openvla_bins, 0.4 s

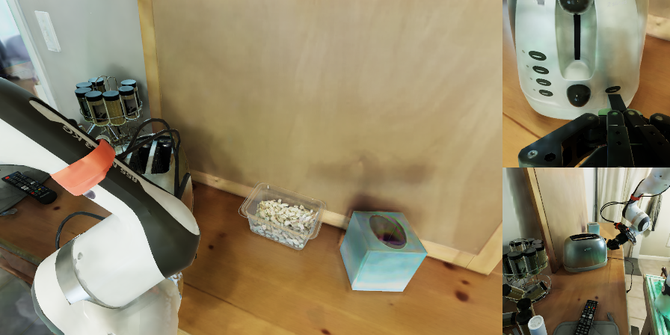R -182 156 602, -17 -14 98, 99 -4 16, 0. Camera 549, 5 -81 -59

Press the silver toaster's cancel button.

126 122 138 128 128 128 0
